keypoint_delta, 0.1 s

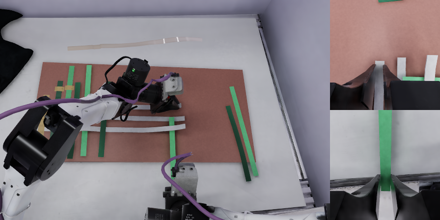R 116 806 53, 0 90 43, 100 0 2, 15. L 124 807 369, 93 36 3, 4 -2 -100, 14. Camera 847, 10 91 39, 99 -11 0

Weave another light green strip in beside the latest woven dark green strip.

R500500500507500500493500500 L494494501512450510514449482
